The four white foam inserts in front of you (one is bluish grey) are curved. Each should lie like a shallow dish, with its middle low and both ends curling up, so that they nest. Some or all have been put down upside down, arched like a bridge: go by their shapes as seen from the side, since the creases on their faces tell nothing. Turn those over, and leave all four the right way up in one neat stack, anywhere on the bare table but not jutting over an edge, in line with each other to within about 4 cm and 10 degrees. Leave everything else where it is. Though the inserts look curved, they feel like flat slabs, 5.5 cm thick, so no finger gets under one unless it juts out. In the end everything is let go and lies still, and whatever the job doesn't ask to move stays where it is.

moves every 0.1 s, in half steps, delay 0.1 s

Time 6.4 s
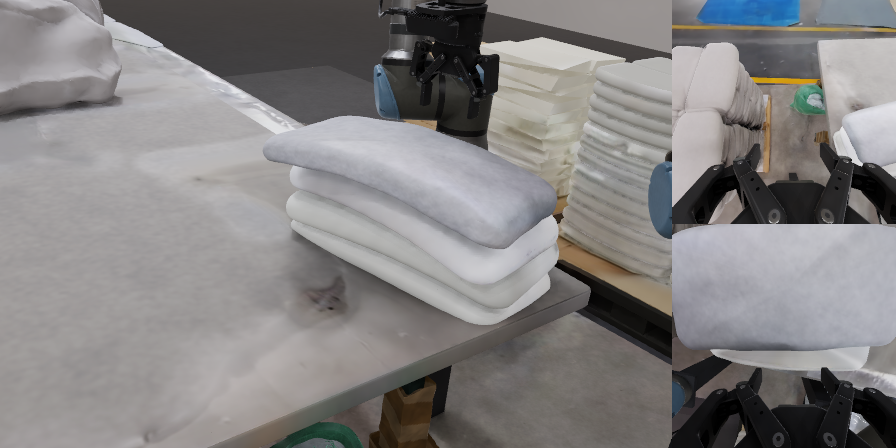C526 R548582516500600500426500567088 L610540404463589473442501581088

R381402702500544500500
R392398751500552500500
R423408772500554500500
R462428760498550499500
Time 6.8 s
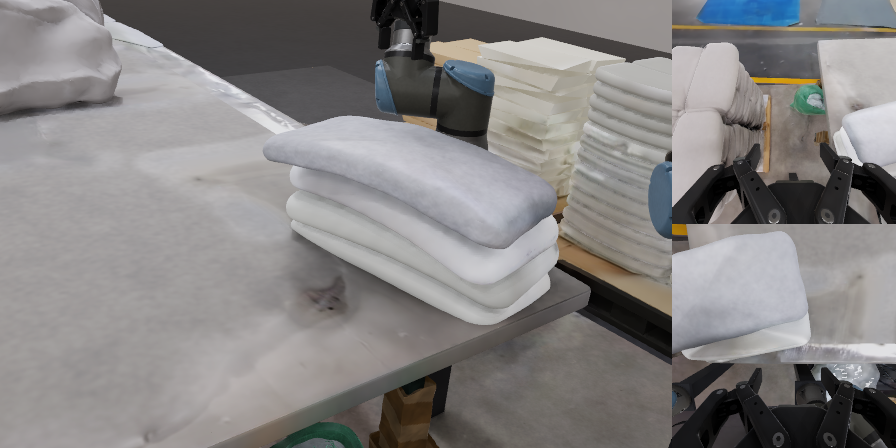C526 R529565552500600500447500585088 L610540404463589473442501581088

R496450718497540501500
R510472645499526502500
R509490564500512500500
R501500516
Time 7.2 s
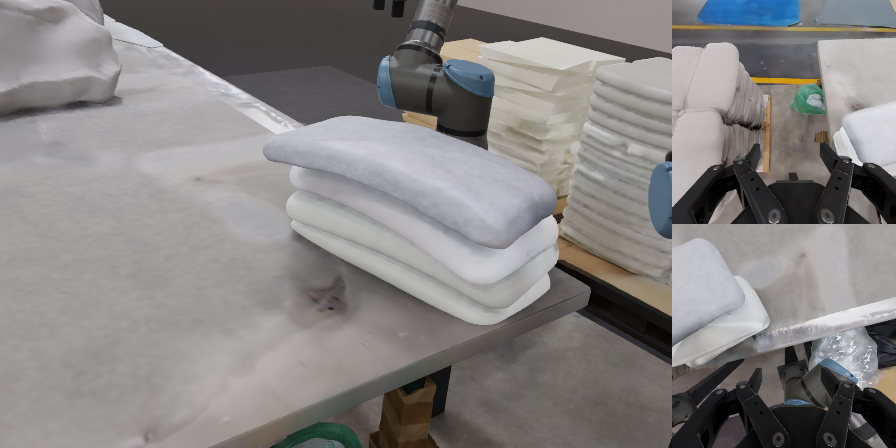C526 R527557588500600499468500595088 L610540404463589473442501581088

hold
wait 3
L497500501503502499500
L487504501507508500500
L469506503514516500500
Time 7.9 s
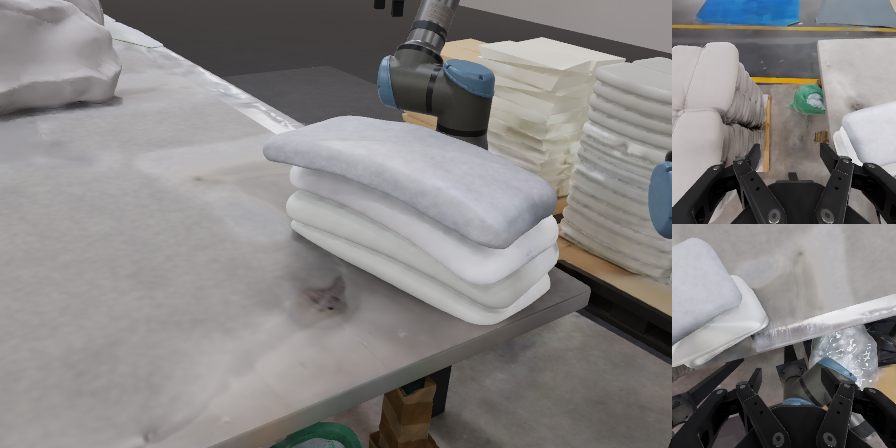C526 R527557588500600499468501595088 L609540404463589474442500582088

L452510506523524499500
L438514509531530497500
L424518511537536496500
L411522517543542498500
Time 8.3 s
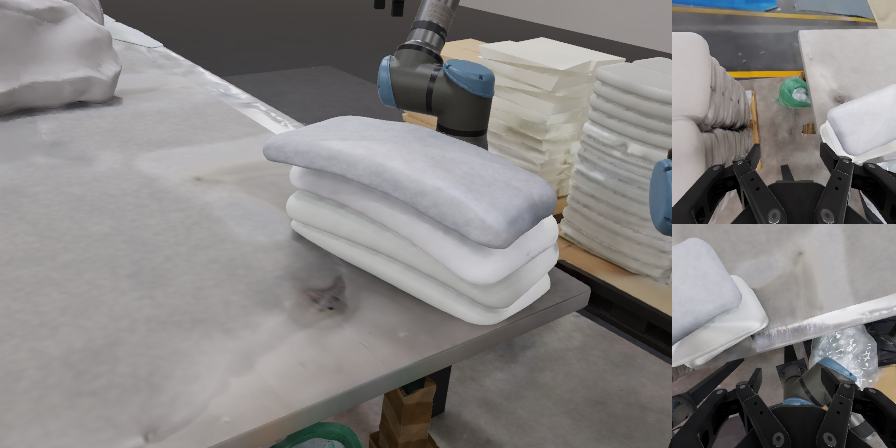C526 R527557588500600499468501595088 L600542405461592494456487589088

L398526525547546498500
L391532532552548499500
L382538538556550500500
L376544546559550499500
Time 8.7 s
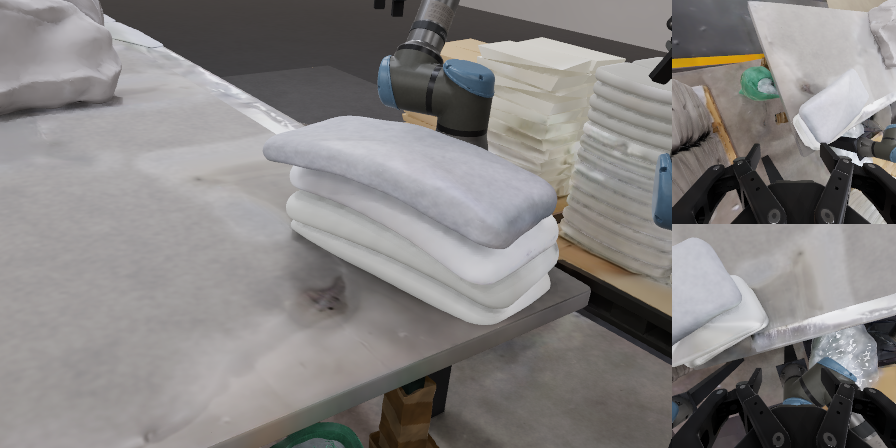C526 R527557588500600499468501595088 L582548410466588532481460590088

L371550554562548499500
L369556563561544496500
L368562569562542494500
L371570579561538493500
